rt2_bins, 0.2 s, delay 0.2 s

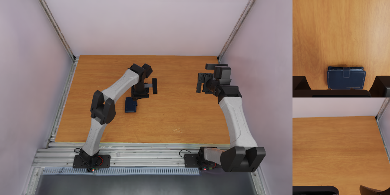R 336 -311 222, 74 -1 -68, -2 -100 -1, 73. L 363 78 90, 1 -7 -100, -100 0 -1, 39. Camera -141 14 947, 50 -1 -86, -1 -100 1

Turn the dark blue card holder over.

0 128 128 128 128 128 128 4 128 128 128 128 128 128 118
